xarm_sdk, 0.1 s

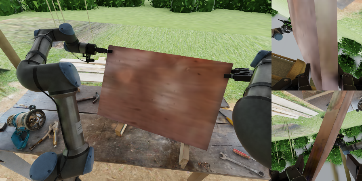R 541 -485 476, 32 90 -29, -91 38 17, 72. L 675 204 474, 13 -99 -10, 87 16 -46, 42. Camera -113 -142 844, 74 16 -65, 22 -98 0
right.set_servo_cartesian([540.6, -484.9, 475.7, 149.5, 70.3, -141.6])
right.set_gripper_position(699)
left.set_servo_cartesian([675.4, 204.1, 473.6, -102.0, 61.6, 176.9])
left.set_gripper_position(406)

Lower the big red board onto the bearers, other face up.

right.set_servo_cartesian([552.8, -486.9, 468.9, 148.1, 69.6, -143.0])
right.set_gripper_position(698)
left.set_servo_cartesian([687.3, 201.1, 466.7, -101.8, 59.8, 177.2])
left.set_gripper_position(399)
